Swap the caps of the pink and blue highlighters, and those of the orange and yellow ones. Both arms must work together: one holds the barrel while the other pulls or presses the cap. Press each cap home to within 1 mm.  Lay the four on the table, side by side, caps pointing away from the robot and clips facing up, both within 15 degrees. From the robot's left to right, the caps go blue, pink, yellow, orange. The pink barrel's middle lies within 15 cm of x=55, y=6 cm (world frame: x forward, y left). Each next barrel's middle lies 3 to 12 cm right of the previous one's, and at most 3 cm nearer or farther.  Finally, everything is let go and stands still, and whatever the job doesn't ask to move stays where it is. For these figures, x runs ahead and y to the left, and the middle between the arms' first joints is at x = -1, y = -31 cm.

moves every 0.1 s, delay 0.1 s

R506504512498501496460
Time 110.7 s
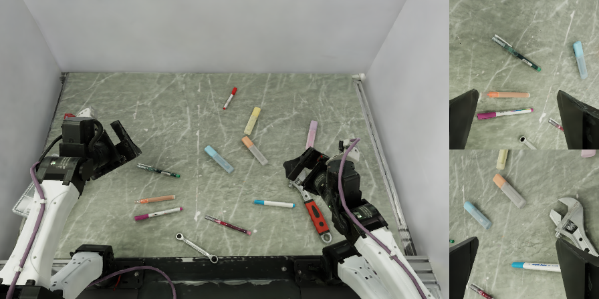C558 R561701360484545588584553488089 L440695361511572568585458531089

R512509525495501493460
R518512537493501489468
R518504545495500488494
R513489548501497489500
R512482552505496489500
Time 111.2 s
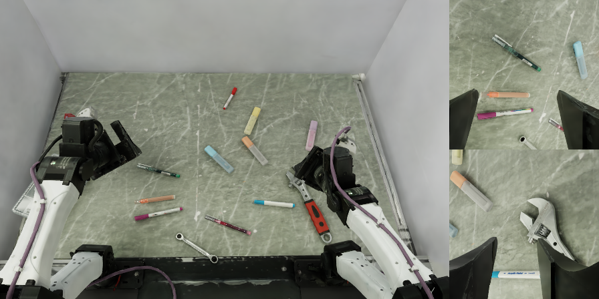C558 R568713366494563578588540474045 L440695361511572568585458531089

R514482553505497488500
R516486552504497487500
R517490552502498487500
R519492552502498486500
R521492552501500486500
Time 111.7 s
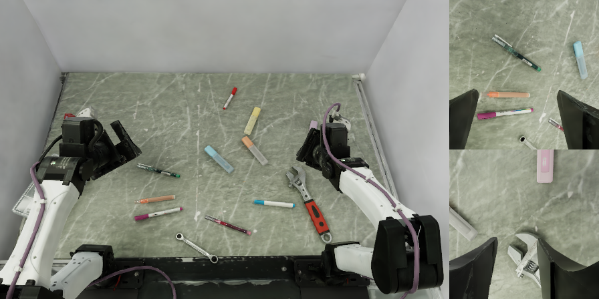C558 R573716381501569572593527474045 L440695361511572568585458531089

R523494552501500485500
R523495550501501485500
R523496546501501486500
R519494537502501488500
R516495530503500490500
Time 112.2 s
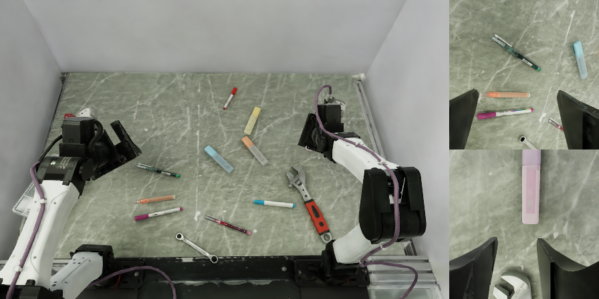C558 R579721396511574567595512472045 L440695361511572568585458531089

R514496526503500492500
R512498524504500493500
R511498524504501493500
R510495522505501494500
R509492523506501495500
